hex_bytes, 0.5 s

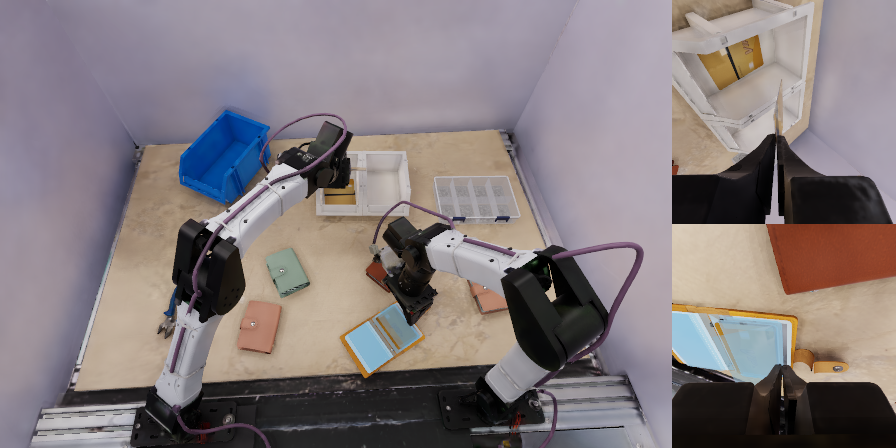R 158 839 285, -13 99 -11, 83 17 53, 0. L 15 707 602, 8 74 67, 3 -67 74, 1. Camera 864, -1 84 54, 100 1 0

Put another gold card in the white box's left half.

800800800800800800FFF7F680F81F81780E7E4FFF
